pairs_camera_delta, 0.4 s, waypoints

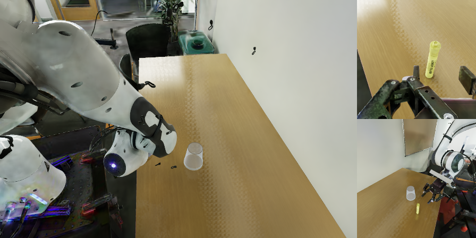R -85 96 858, 26 -8 96, 94 25 -23, 59. Camera 798, 1 -71 -70

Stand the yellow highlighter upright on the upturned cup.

position x=+21 y=-7 z=+74 rotation rx=-0.4 ry=-0.2 rz=-0.6 grip=-10
